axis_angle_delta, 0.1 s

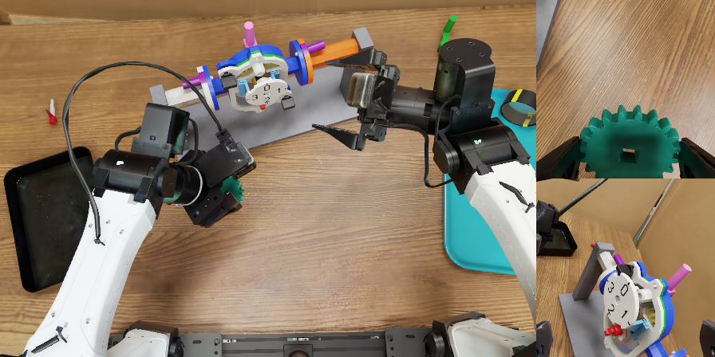R 354 -36 332, 34 91 -23, 86 -20 46, 89. L 256 125 192, 16 -45 -88, -85 -51 11, 59. Camera 30 42 908, 33 2 -94, -2 -100 -2

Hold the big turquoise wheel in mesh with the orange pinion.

right position: -1.2 1.4 1.4; rotation: 0.11 -0.48 0.87 8.8; gripper: 8.9
left position: -1.6 0.3 5.1; rotation: -0.71 0.11 0.70 20.8; gripper: 4.7
